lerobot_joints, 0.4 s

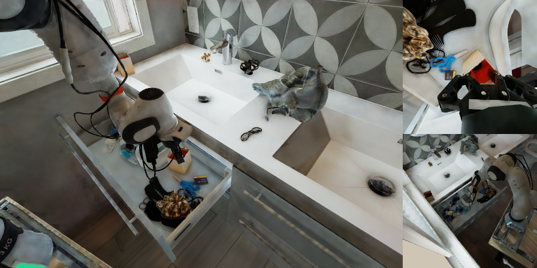R joints -10 40 -2 -131 17 179 14, 513 -143 -195, 13 -6 -99, 68 74 4, 50. Camera 101 -487 447, 62 35 -70, 44 -89 -5
{"j1.pos": -10.1, "j2.pos": 39.7, "j3.pos": -2.5, "j4.pos": -130.8, "j5.pos": 16.8, "j6.pos": 179.1, "j7.pos": 14.4, "grip.pos": 60}

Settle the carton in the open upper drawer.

{"j1.pos": -10.1, "j2.pos": 39.7, "j3.pos": -2.5, "j4.pos": -130.8, "j5.pos": 16.8, "j6.pos": 179.1, "j7.pos": 14.4, "grip.pos": 39}
